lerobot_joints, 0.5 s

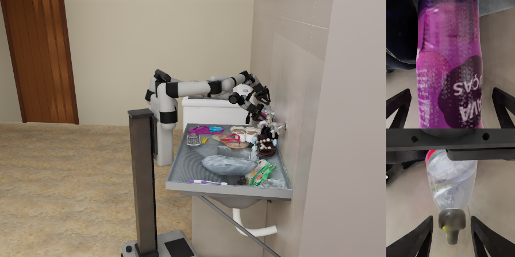R joints -92 16 -65 -56 -34 -6 -77, 691 -112 220, 51 -34 -79, 71 69 16, 41. L joints -71 8 -63 -58 -117 -19 2, 701 -97 114, 70 -55 -46, 67 72 15, 89. Torso joints 678. Base. Camera -537 -1818 792, 37 87 -34, 92 -39 0
{"right_j1.pos": -92.0, "right_j2.pos": 16.2, "right_j3.pos": -65.3, "right_j4.pos": -56.3, "right_j5.pos": -33.7, "right_j6.pos": -6.0, "right_j7.pos": -76.7, "right_grip.pos": 46, "left_j1.pos": -71.1, "left_j2.pos": 7.5, "left_j3.pos": -62.9, "left_j4.pos": -58.3, "left_j5.pos": -116.8, "left_j6.pos": -19.1, "left_j7.pos": 1.9, "left_grip.pos": 99, "t1.pos": 678.0, "forward.pos": 0.0, "left.pos": 0.0, "turn_left.pos": 0.0}

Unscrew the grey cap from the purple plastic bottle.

{"right_j1.pos": -91.9, "right_j2.pos": 16.1, "right_j3.pos": -65.3, "right_j4.pos": -56.4, "right_j5.pos": -33.8, "right_j6.pos": -5.4, "right_j7.pos": -76.8, "right_grip.pos": 17, "left_j1.pos": -71.1, "left_j2.pos": 7.5, "left_j3.pos": -62.9, "left_j4.pos": -58.4, "left_j5.pos": -116.7, "left_j6.pos": -19.1, "left_j7.pos": 1.9, "left_grip.pos": 56, "t1.pos": 678.0, "forward.pos": 0.0, "left.pos": 0.0, "turn_left.pos": 0.0}
